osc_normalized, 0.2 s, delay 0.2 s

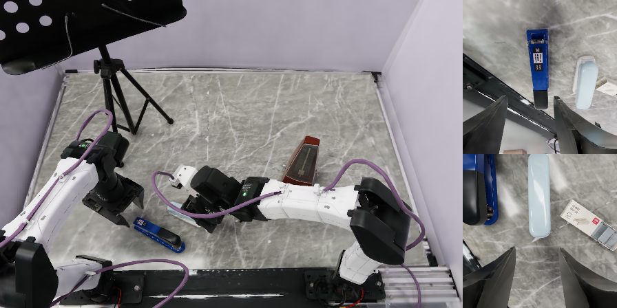R 169 56 93, 29 56 -78, 89 -46 0, 50. L 161 235 112, -1 1 -100, 85 -52 -1, 52. Camera -183 8 952, 53 -3 -85, -2 -100 2

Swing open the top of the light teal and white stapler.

[-0.024, -0.046, -0.059, 0.080, -0.047, -0.001, -0.13, 0.026, -0.172, -0.023, -0.003, -0.003, 0.005, -0.18]
